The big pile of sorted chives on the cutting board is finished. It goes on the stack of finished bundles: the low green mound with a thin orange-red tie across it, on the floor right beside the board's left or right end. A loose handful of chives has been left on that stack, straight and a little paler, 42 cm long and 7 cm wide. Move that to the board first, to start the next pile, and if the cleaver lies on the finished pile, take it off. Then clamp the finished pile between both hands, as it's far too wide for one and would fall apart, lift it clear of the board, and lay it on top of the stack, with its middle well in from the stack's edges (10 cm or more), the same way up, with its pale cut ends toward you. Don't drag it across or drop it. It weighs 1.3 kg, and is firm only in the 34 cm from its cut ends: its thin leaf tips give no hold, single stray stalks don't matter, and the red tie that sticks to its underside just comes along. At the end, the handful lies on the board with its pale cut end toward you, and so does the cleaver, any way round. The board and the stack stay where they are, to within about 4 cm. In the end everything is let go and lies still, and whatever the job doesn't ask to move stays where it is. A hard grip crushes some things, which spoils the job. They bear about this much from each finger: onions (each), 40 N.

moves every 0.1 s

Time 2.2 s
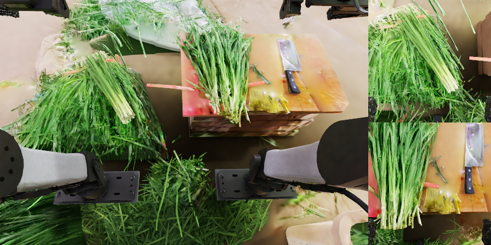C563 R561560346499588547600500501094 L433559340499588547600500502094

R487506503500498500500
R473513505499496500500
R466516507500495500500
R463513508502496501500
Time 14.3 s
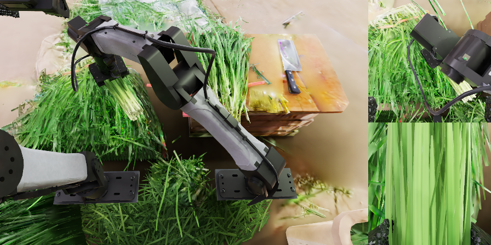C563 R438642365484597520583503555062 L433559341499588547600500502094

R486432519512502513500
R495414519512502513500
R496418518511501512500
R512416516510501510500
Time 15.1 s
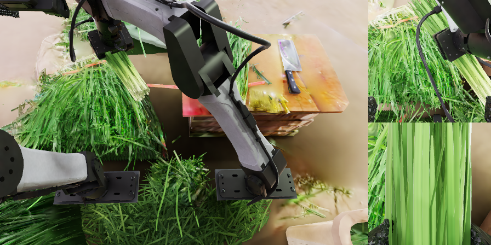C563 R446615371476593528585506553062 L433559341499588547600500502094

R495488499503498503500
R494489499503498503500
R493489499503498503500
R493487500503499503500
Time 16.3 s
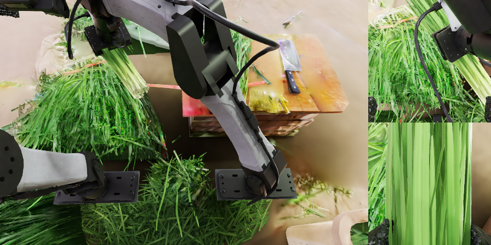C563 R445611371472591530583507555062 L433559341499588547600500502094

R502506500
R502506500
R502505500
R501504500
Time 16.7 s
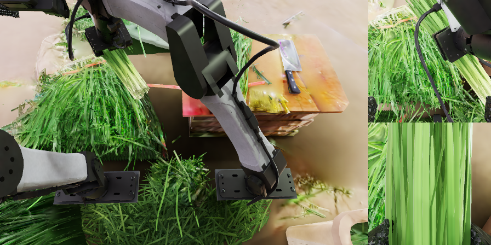C563 R445612371473591530583507555062 L433559341499588547600500502094

R501503500
R501502501
R501502500
R501502500
R515496501
R528490501
R538483502
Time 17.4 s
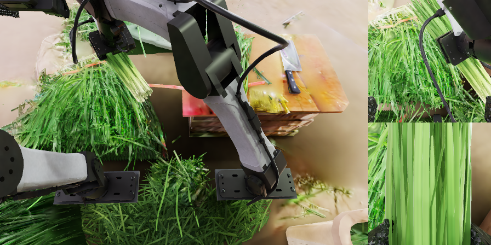C563 R449614368475593528584506555062 L433560341499588547600500502094

R544474507
R545471513503500503500
R545475512503499503500
R544483509502498502500
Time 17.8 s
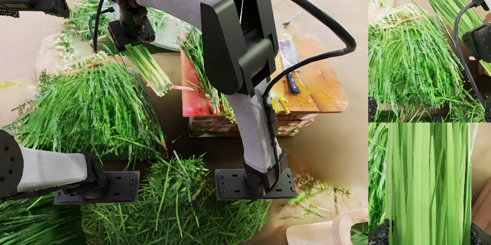C563 R464606371475592530585506552062 L433560341499588547600500502094

R543489505501497501500
R542492503501497501500
R542493504501499501500
R542492505502500501500
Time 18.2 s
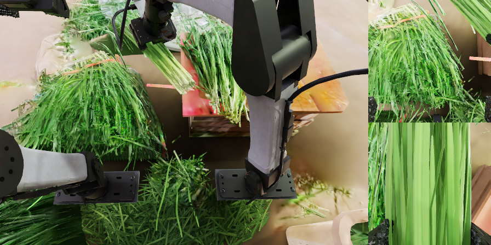C563 R478605371476592529586506551062 L433560341499588547600500502094

R542492506503501502500
R542494506503501502500
R543496506503502501500
R542498507503502501500
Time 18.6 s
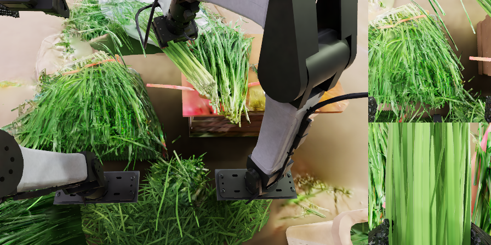C563 R493604372477592532588505547062 L433560341499588547600500502094

R542499507503502501500
R543499506503501501500
R542499506503501502500
R542498506503501502500
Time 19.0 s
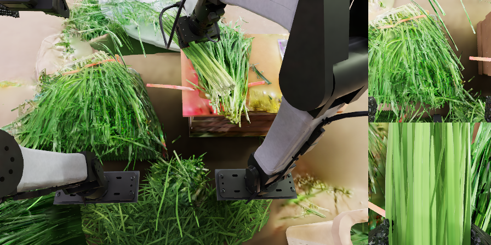C563 R508604373479591535590504543062 L433560341499588547600500502094

R541498506503501502500
R540499505503501501500
R540500505503501501500
R541501504502501501500
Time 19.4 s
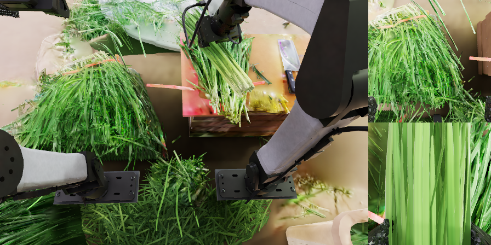C563 R520604373481591538592503538062 L433560341499588547600500502094

R541500505502500502500
R541501505502500502500
R541500504503500502500
R539501503503500502500
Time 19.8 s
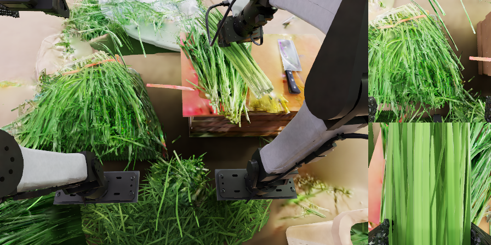C563 R537604374484590541595502532062 L433560341499588547600500502094

R539501503503500502500
R539500504503500502500
R539500505503500502500
R539500505503499502500
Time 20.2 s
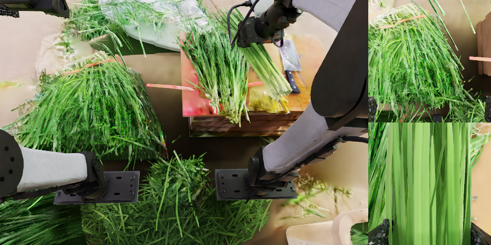C563 R552604375487589543596501527062 L433560341499588547600500502094

R539501504503499502500
R538502505502499502500
R539503506502499503500
R540503508502499503500
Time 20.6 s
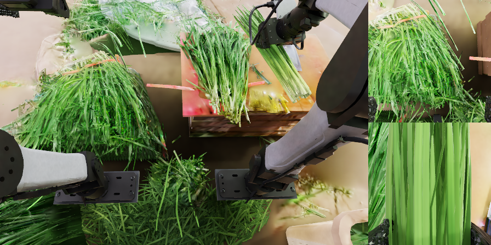C563 R564604374489589545597500523062 L433560341499588547600500502094

R540504510502499503500
R540505512502500503500
R540506512502499503500
R539506511502499504500
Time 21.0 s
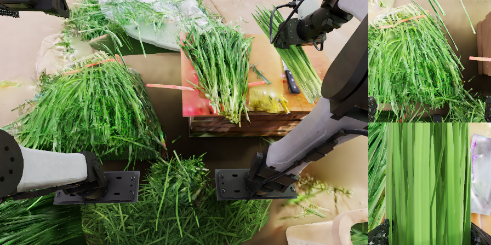C563 R580604375493588548598499517062 L433560341499588547600500502094

R541506512502499504500
R542506511502500504500
R541506510502500504500
R540508508502500505500
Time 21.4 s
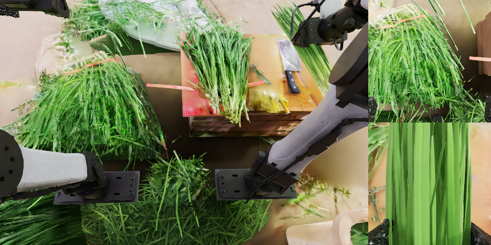C563 R595603377497586551599497512062 L433560341499588547600500502094

R540509508502499505500
R539510508501499506500
R539510507501500506500
R539512506501500507500
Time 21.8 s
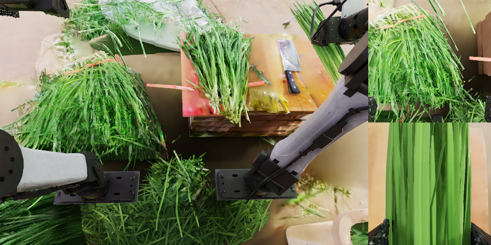C563 R608603378500585553600495508062 L433560341499588547600500502094

R537513504501500507500
R532525504500499507500
R526536503500498507500
R520543503500498508500
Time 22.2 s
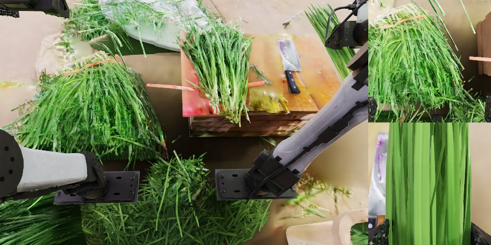C563 R621608378502585552600496503062 L433560341499588547600500502094

R514547506501497507500
R510545508503497505500
R506541508503496504500
R502540506503496505500
